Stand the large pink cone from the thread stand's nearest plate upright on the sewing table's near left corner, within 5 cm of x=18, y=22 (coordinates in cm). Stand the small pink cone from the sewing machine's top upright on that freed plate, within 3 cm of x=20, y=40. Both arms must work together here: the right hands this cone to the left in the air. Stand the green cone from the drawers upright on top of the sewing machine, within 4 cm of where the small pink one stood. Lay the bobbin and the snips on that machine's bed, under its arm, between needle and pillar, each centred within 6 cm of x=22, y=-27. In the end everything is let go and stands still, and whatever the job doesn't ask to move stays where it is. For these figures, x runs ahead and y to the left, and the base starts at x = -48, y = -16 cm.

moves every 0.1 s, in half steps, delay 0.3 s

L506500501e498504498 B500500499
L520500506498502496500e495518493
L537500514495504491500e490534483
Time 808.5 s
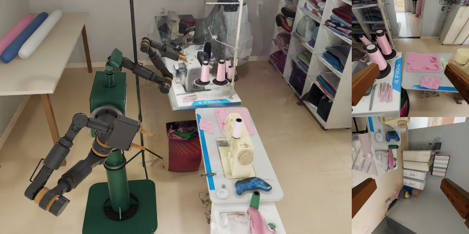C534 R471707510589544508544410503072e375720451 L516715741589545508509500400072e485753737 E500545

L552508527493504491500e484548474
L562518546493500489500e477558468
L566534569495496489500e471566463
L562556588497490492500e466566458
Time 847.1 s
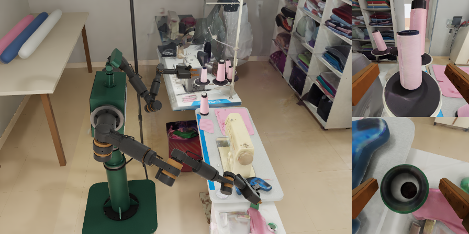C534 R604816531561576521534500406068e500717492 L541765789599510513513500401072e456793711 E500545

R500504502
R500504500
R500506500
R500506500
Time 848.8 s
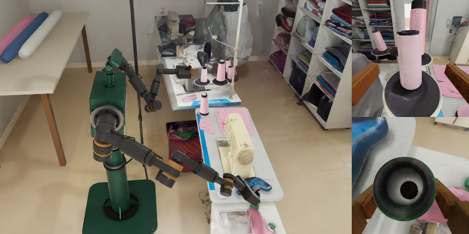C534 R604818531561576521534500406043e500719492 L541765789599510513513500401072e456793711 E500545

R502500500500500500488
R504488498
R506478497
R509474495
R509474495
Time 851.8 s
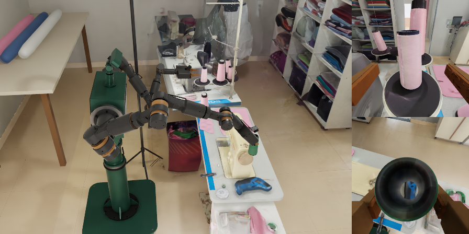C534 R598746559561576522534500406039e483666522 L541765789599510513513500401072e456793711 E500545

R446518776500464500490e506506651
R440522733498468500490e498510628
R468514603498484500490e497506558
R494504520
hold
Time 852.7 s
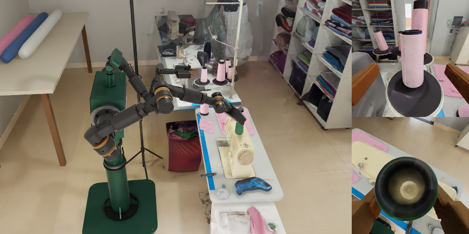C534 R588749606555576535554500416039e484668546 L540765790598510514514500401072e456793712 E500545

R498510500
R498508500
R500508500
R500508500
R498508498
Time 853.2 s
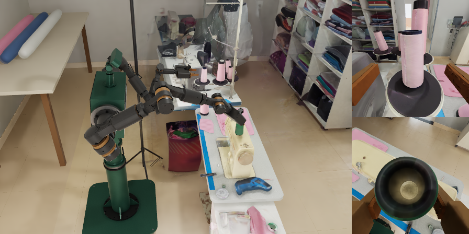C534 R588750606555576534554499416039e485668546 L540765790598510514514500401072e456793712 E500545

R500506498
R500504500
R500504500
R500504498
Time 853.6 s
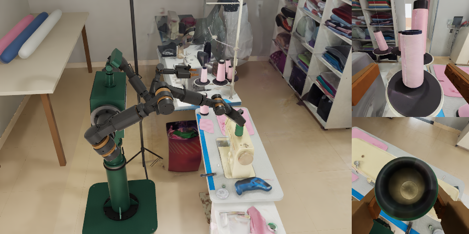C534 R588752606555576534554499416039e485668546 L540765790598510514514500401072e456793712 E500545

R500506498
R500506500
R498506500
R498504500
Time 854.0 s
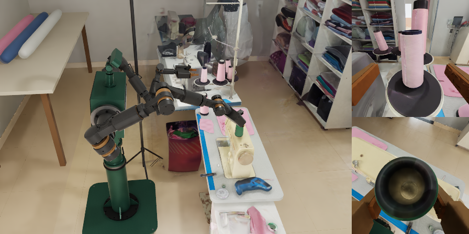C534 R588753606555576534554499416039e486669545 L540765790598510514514500401072e456793712 E500545

R500504500
R500504500
R500504498
R500504498
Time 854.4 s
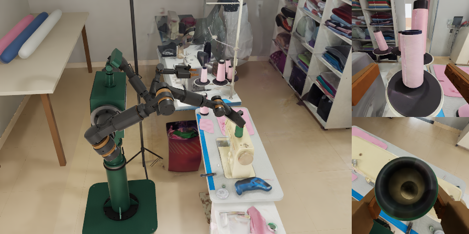C534 R588754606555576534554499416039e486669545 L540765790598510514514500401072e456793712 E500545

hold
hold
hold
R498500500500500500534
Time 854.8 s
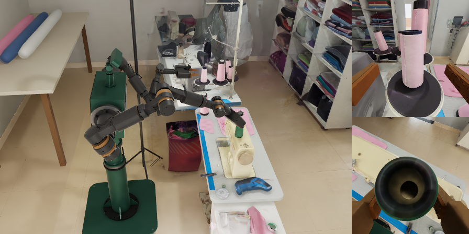C534 R588754606555576534554499416039e486670545 L540765790598510514514500401072e456793712 E500545

R498500500500500500534
R500498498500502500526
R500498498500502500514
R491492493
R481486490
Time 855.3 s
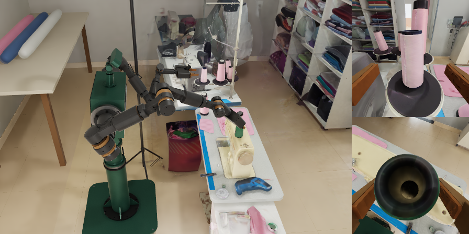C534 R588755606555576534554500416063e486669545 L540765790598510514514500401072e456793712 E500545

R479482486
R483484488
R483484488
R481482488
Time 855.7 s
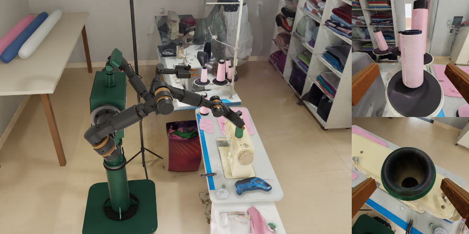C534 R586753604555576534553500415072e484667544 L540765790598510514514500401072e456793712 E500545

R481482486
R481484486
R481482488
R481482488
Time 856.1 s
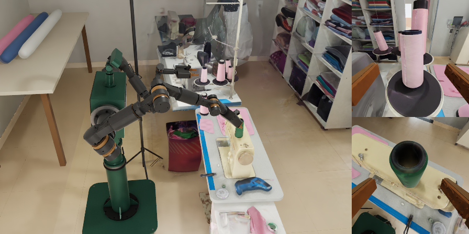C534 R582750602555576534553500415072e481663542 L540765790598510514514500401072e456793712 E500545

R481482486
R481484486
R481482486
R481482486
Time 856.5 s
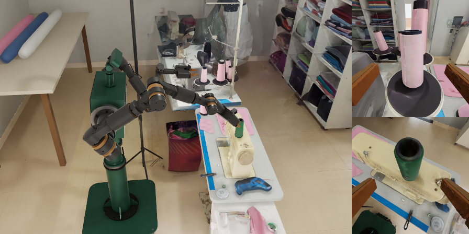C534 R578747599555576534553500415072e477659539 L540765790598510514514500401072e456793712 E500545

R481482486
R481484488
R491490493
R498496498
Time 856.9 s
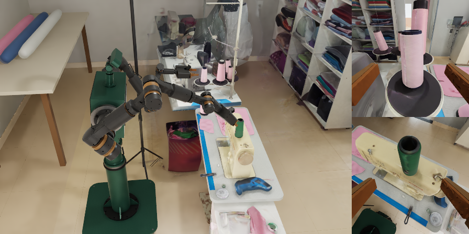C534 R574743597555576534553500415072e473656536 L540765790598510514514500401072e456793712 E500545

hold
hold
R498510498500498502500e507504495
R494532499500494504500e520514480
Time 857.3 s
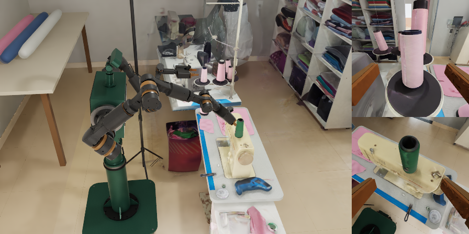C534 R572741596555576534553500415072e472655535 L540765790598510514514500401072e456793712 E500545

R488560499501490508500e540530464
R482584500503486512500e554546447
R480600496503482514500e565562434
R477610492505480513500e568578422
R476614483507480511500e565594410
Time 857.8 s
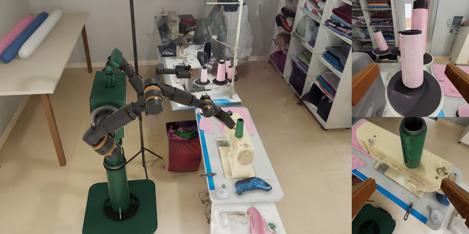C534 R570750596550578537558502419072e477659529 L540765790598510514514500401072e456793712 E500545

R477616472509482509500e558606403
R482612460510484505500e544614400
R485608446508486501500e528616398
R493600433506490497500e512616399
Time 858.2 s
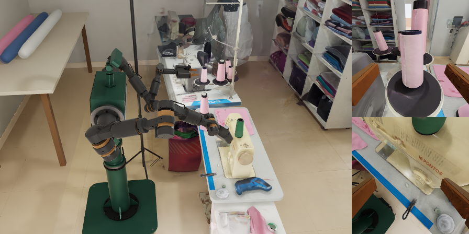C534 R566773593537580547570509429072e490676513 L540765790598510514514500401072e456793712 E500545

R496594419503494494500e496608403
R497588411501498492500e483596412
R497580409499500492500e474582421
R497568411495500491500e470568435
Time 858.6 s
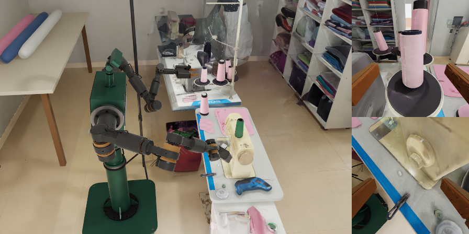C534 R564795582533578554577510437072e495699492 L540765790598510514514500401072e456793712 E500545

R498554421495500491500e471550447
R498540439495500493500e476534463
R498524464e486520478
R499508488e495508491
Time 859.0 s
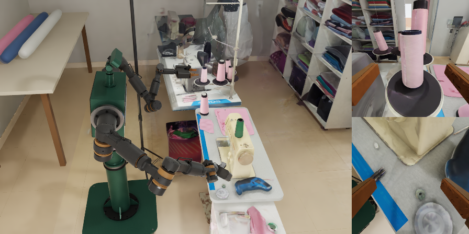C534 R563810563538576552579503439072e491715477 L540765789598510514514500401072e456793711 E500545

hold
hold
hold
hold
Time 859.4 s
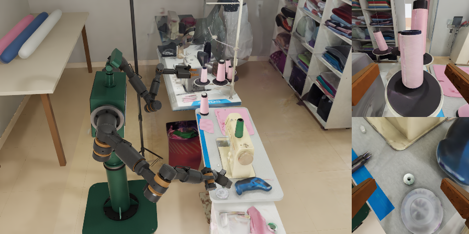C534 R563814557540576551579500439072e488720472 L540765789598510514514500401072e456793711 E500545

R502508502500500500464
R504516504500500500464
R503518506500500500473
R503516506500500500484
R504514504500500500495
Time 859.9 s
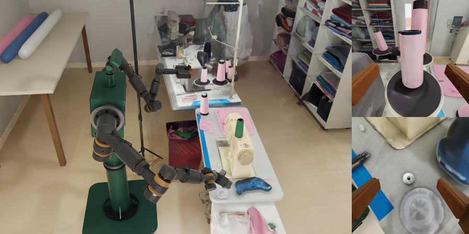C534 R563815557540576551579500439058e488720472 L540765789598510514514500401072e456793711 E500545

R504514504e507498511
R502512504e507496511
R500510502
R502508502
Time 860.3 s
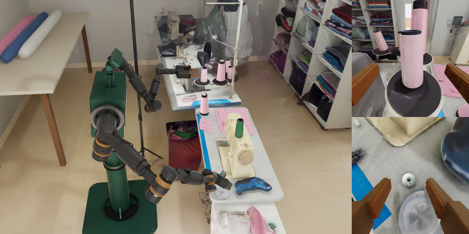C534 R564819558540576551579500439038e490723474 L540765789598510514514500401072e456793711 E500545

R502508504
R502508504
R502508502
R502506502
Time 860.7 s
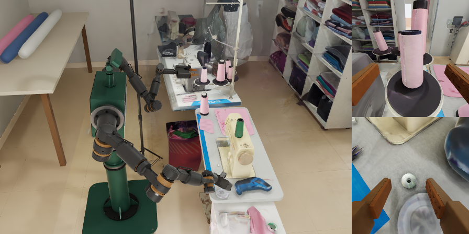C534 R565821559540576551579500439038e491723475 L540765789598510514514500401072e456793711 E500545

R502506502
R502504502
R502504502
R502504502
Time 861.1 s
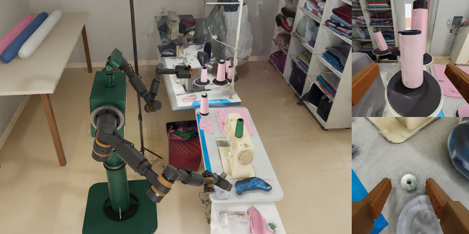C534 R565822559540576551579500439038e491724476 L540765789598510514514500401072e456793711 E500545

R500504500e503492506
R500504500e505492507
R500506500
R502504502
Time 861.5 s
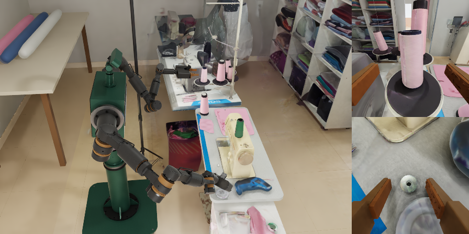C534 R565823560540576551579500439038e492725476 L540765789598510514514500401072e456793711 E500545

R502502502
R500504502
R500506502
R502504502
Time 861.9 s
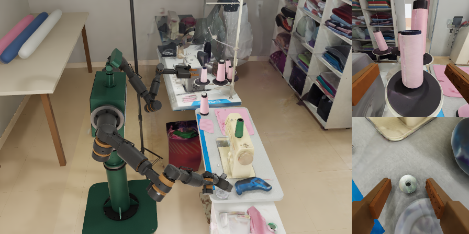C534 R566824560540576551579500439038e492725477 L540765789598510514514500401072e456793711 E500545

hold
hold
hold
hold
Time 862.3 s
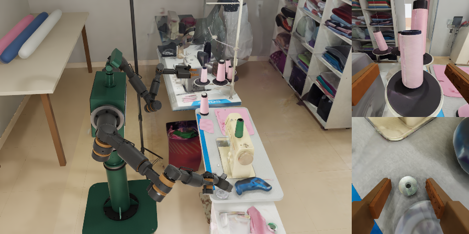C534 R566825560540576551579500439038e493725478 L540765789598510514514500401072e456793711 E500545

R500500500500500500472
R500500500500500500472
R500500500500500500480
R500500498500500500491
R500500500500500500491
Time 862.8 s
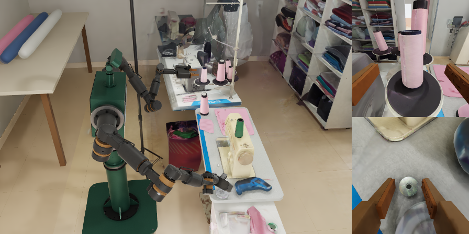C534 R566825560540576551579500439024e493725478 L540765789598510514514500401072e456793711 E500545

R500500500500500500491
R496490504
R493478509
R491474511
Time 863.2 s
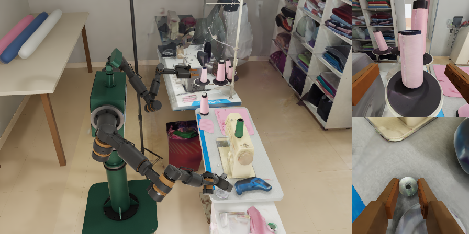C534 R566825560540576551579500439019e493725478 L540765789598510514514500401072e456793711 E500545

R493480509
R493480509
R491476509
R491474511
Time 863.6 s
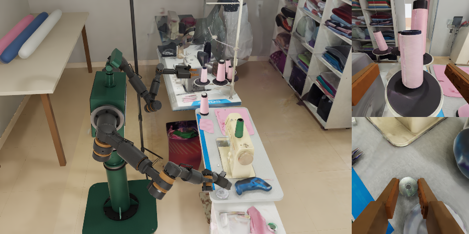C534 R564821562540577551579500438019e493721478 L540765789598510514514500401072e456793711 E500545

R493480509
R495480508
R493476509
R491474511
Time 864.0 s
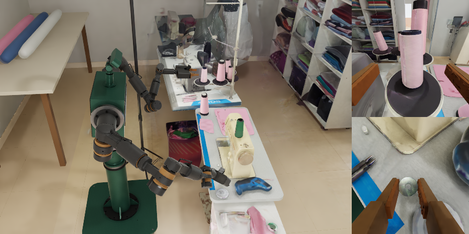C534 R563817564540577551579500438019e493716479 L540765789598510514514500401072e456793711 E500545

R493480509
R498490504
hold
hold
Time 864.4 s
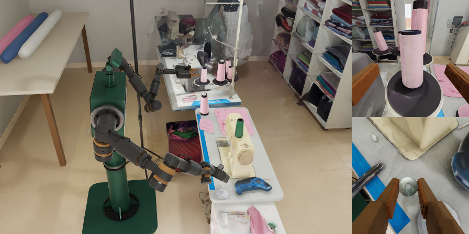C534 R561812566540577551579500439019e493712480 L540765789598510514514500401072e456793711 E500545

hold
R497502508e503500506
R491506531501504506490e514496523
R480510560505506513490e527490549
R470514583504506517490e535482574
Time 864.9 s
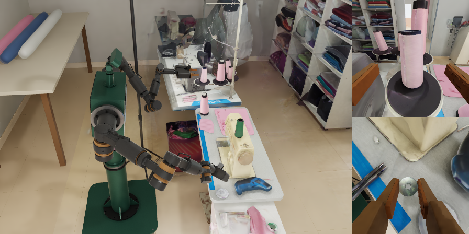C534 R561812566540577551579500439019e493711482 L540765789598510514514500401072e456793711 E500545

R458520596502510522490e540474598
R456522604498514522490e539468618
R454524602494516520490e533462636
R453522592490520517490e520456649
